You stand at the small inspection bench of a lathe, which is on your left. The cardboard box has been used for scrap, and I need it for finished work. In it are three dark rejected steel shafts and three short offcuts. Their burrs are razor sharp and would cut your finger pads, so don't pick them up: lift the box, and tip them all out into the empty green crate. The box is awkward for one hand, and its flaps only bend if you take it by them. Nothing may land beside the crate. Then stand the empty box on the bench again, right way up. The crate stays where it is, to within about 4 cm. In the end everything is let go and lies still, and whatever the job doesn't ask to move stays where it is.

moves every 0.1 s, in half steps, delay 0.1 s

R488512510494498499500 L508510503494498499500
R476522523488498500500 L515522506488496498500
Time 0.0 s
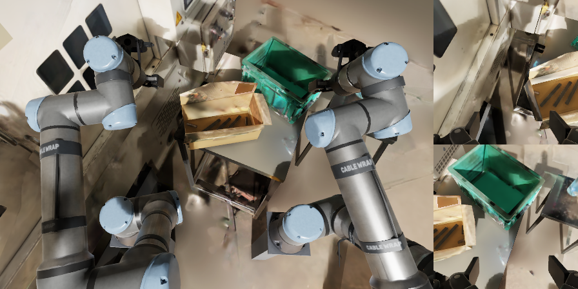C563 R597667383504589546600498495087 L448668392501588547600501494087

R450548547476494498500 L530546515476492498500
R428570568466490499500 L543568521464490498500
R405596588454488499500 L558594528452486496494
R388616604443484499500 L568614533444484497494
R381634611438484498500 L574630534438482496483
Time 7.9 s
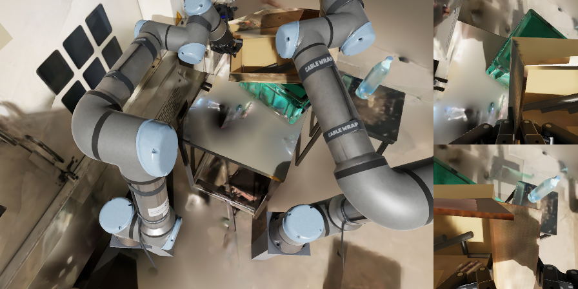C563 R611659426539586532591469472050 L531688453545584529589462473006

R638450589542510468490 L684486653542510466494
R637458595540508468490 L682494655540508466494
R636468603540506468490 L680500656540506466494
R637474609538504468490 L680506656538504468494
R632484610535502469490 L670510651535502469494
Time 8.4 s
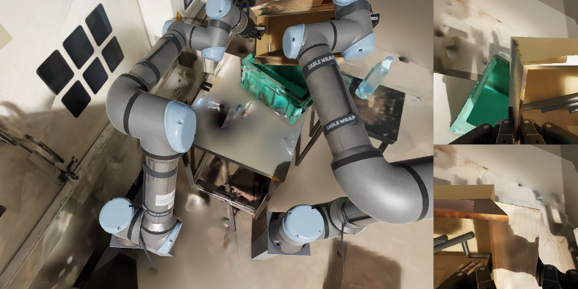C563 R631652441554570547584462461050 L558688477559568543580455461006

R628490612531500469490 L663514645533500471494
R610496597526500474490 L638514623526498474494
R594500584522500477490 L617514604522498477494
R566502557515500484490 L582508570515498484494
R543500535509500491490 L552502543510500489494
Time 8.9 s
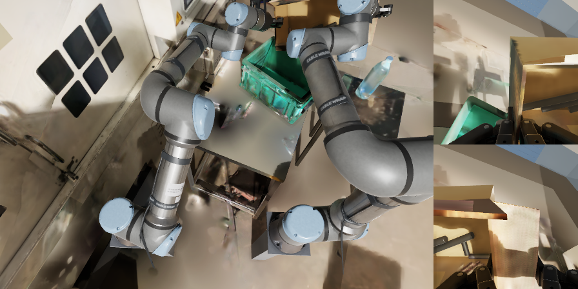C563 R647650456562555556579457455050 L579691497567553552574451455006

R525500518505500495490 L529498521507500495494
R515500508 L517496509
R510500504 L510494504
R506500501 L506494501
R504500501 L504494501
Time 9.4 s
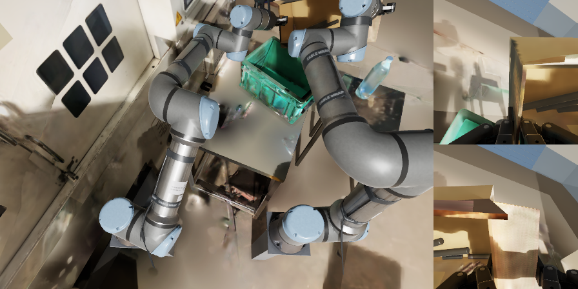C563 R650650458563553557578456455050 L582691500568550554573450454006

R504500499 L504494499
L502494498
L502494498
L502494498
L502496500
L500496500
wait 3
R499502506505498495490 L501500504505498495494
R498500512509494491490 L502502511510494489494
R493496517521488481490 L503504519521488481494
R486494522530484474490 L502510527531484472493
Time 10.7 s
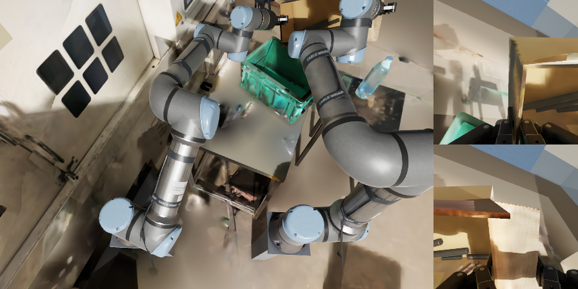C563 R651650459564549560577456454050 L583690501568547556573450453006

R481494517540480468490 L500510528542480468493
R474496508546478463490 L496508526548478463493
R465500490553480462490 L493508519553480462493
R457502475555482460490 L488506512555482460493
R448504455553486462490 L480502499553484462493
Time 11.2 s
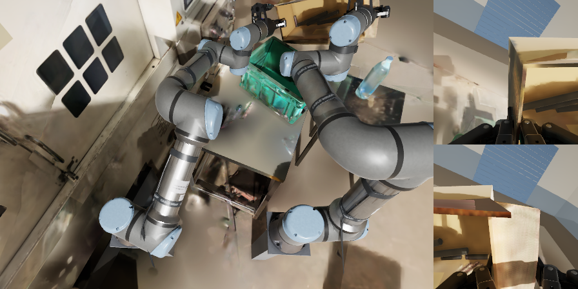C563 R647649461563522575574453452050 L582692505568520571569449448006

R442504442550488465490 L474500486550488463493
R442506432545490471490 L470496475544490468493
R443510428540492476490 L467494468541492474493
R449514429536492479490 L466494462536494479493
R454520430533492483490 L466498458533492483493
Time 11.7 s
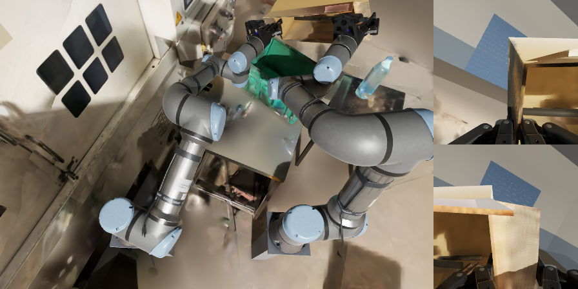C563 R639650452560493580569454444051 L578691503564490576564452440007

R460524431533490485490 L468498456533492485493
R466528432532490487490 L469496455532492487493
R472532433532490489490 L471494453534490489493
R476536431534490491490 L471492451534490491493
R481544428535490493490 L472490445535490493493
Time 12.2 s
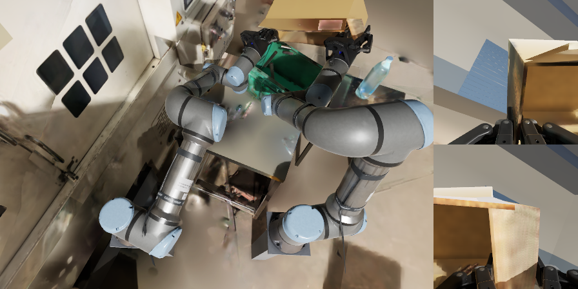C563 R634654441555475580569460440051 L573689496560472576563458435007

R484550424539488496490 L471488441539490496493
R484568412545488497490 L469482430547490499493
R485582400553488500490 L466478420552488502493
R487584407550490502490 L470478422550490504493
R487580417546492503490 L473480429546492505493
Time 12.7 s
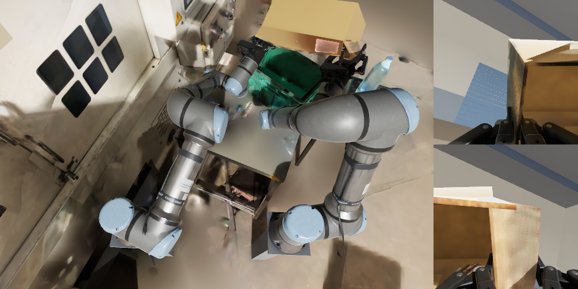C563 R632663429551456574572474436051 L568686487555455570567473431007

R489558442532494503490 L482488449532496503493
R492538464520496501490 L489496466520498503493
R493522483510496500490 L495502481510500502493
R495512493 L500504490
R494506499 L501506496
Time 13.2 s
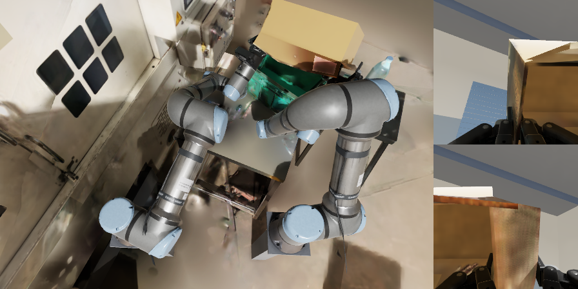C563 R631670421550447569574484434051 L566683481554446565569484429007

R496502501 L502508498
R496500501 L502508498
R496500501 L502508498
R496500501 L502508498
R499502506491502509490 L508508503493502509492
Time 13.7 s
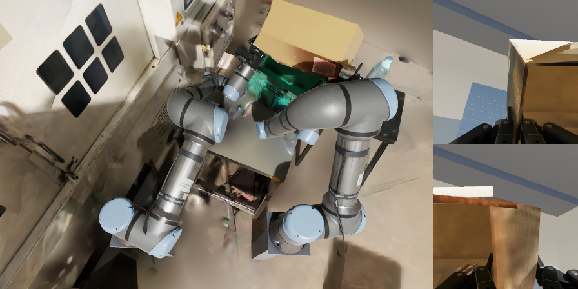C563 R631670421550447569574484434051 L566684481554446564569484429007

R504506511483504518490 L511508508485504518492
R510510516468508533490 L518506517468508533493
R512514516458510546490 L521500520456512546492
R510516516446512556490 L521502520444514558493
R506518511439514565490 L518504517437516565493
R499516506437512563490 L507506507432516570493
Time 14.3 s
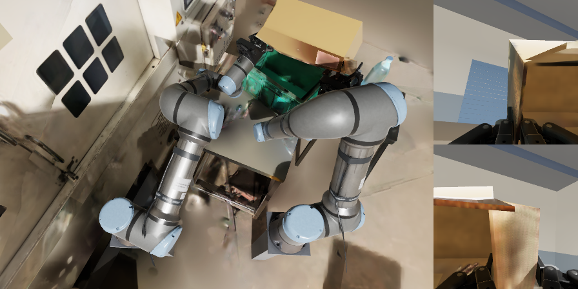C563 R634672424562474574574487434050 L568684485566473570569485429007

R494514497447512552490 L502506498447512554493
R489512494450510549490 L494508489445512556493
R487512490457510542490 L492506487459510540493
R480510489457508544490 L479504478452510545493
R478510482461506538490 L481504479464508535493
